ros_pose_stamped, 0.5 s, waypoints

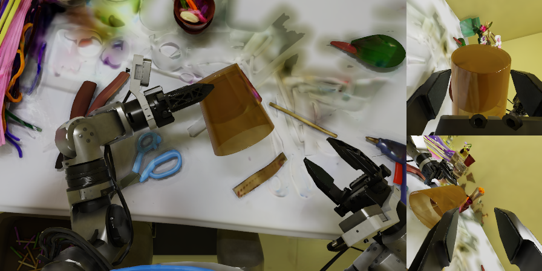R 184 -192 220, 70 72 -4, 54 -48 69, 42. L 301 -36 122, 38 -92 -4, -23 -13 97, 74. Camera 147 -2 704, 13 -6 -99, -1 -100 6
right_pose: {position: {x: 0.1842, y: -0.1917, z: 0.2203}, orientation: {x: -0.511, y: -0.509, z: -0.692, w: 0.011}}
right_gripper: {position: 0.0417}
left_pose: {position: {x: 0.3008, y: -0.0360, z: 0.1215}, orientation: {x: 0.718, y: 0.047, z: 0.224, w: 0.657}}
left_gripper: {position: 0.0744}

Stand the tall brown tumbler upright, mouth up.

right_pose: {position: {x: 0.1991, y: -0.1592, z: 0.1957}, orientation: {x: -0.311, y: -0.661, z: -0.680, w: -0.057}}
right_gripper: {position: 0.0410}
left_pose: {position: {x: 0.3002, y: -0.0512, z: 0.1210}, orientation: {x: 0.656, y: 0.153, z: 0.085, w: 0.734}}
left_gripper: {position: 0.0333}
